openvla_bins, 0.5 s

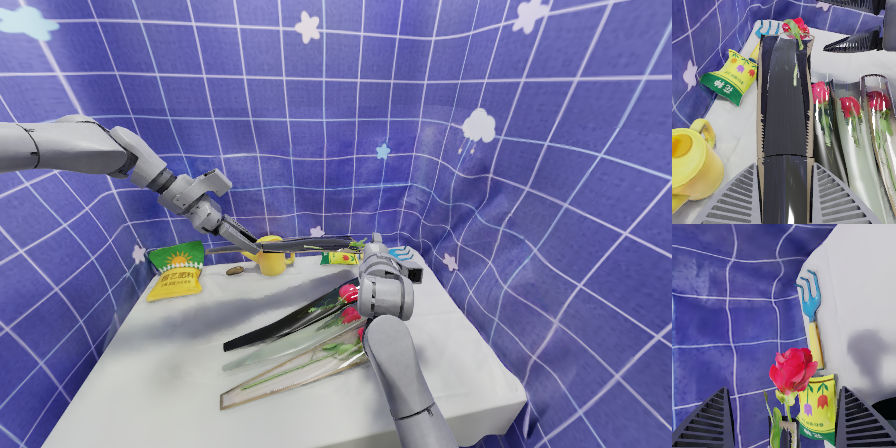R 113 84 737, 9 -11 99, -8 99 12, 96. L -229 56 675, 58 59 57, 38 42 -82, 48. Base. Camera 619, 0 -86 -51

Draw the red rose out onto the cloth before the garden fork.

124 128 129 127 127 130 204 124 129 125 127 127 123 9 128 128 128
